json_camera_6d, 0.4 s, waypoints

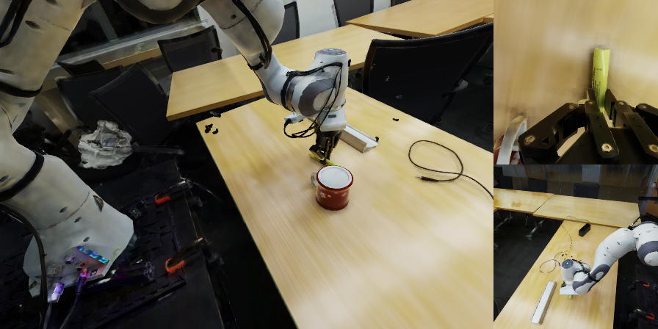R 264 -18 766, 17 73 66, 76 -52 38, 16. Camera 558, -17 -73 -67
{"arm": {"position": [0.264, -0.018, 0.766], "rotation": [-0.625, -0.441, 0.644, 0.762, -0.523, 0.381], "gripper": 0.016}}

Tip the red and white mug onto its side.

{"arm": {"position": [0.253, -0.037, 0.744], "rotation": [-0.609, -0.410, 0.679, 0.768, -0.517, 0.377], "gripper": 0.045}}
